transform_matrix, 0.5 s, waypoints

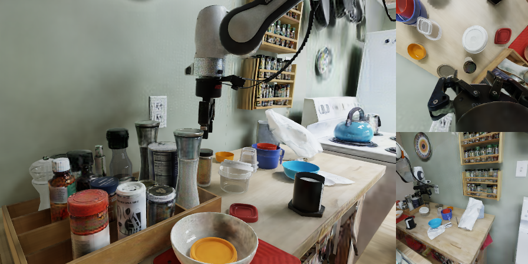R 540 300 151, 1 0 -100, -61 79 -1, 87. Camera 42 780 292, 73 -66 -19, -66 -75 3
matrix: -0.794 -0.608 0.011 0.540 -0.608 0.794 -0.003 0.300 -0.007 -0.009 -1.000 0.151; gripper: 0.087

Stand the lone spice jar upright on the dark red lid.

matrix: -0.779 -0.627 0.000 0.541 -0.627 0.779 0.002 0.301 -0.001 0.001 -1.000 0.081
